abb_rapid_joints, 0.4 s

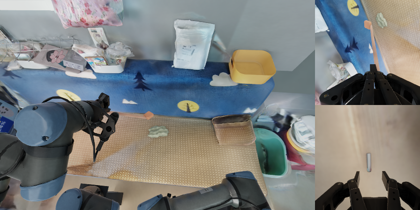R joints 20 -176 -119 25 90 209, 6 -18 106, 0 1 -100, -98 18 0, 52. L joints -101 -55 -106 -77 96 104, 329 235 1000, 53 1 -85, -78 40 -49, 1. Camera 79 -2 1510, 48 8 -87, 9 -99 -5
T_ROB_R: MoveAbsJ [19.9,-176.3,-119.1,25.4,89.6,209.1], vmax, fine, tool0;
T_ROB_R: g_MoveTo 51.9;
T_ROB_L: MoveAbsJ [-100.8,-55.5,-106.2,-76.6,96.3,103.6], vmax, fine, tool0;
T_ROB_L: g_MoveTo 0.8;

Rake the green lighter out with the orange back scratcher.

T_ROB_R: g_MoveTo 51.7;
T_ROB_L: MoveAbsJ [-88.1,-60.1,-107.2,-79.1,101.7,98.9], vmax, fine, tool0;
T_ROB_L: g_MoveTo 0.1;
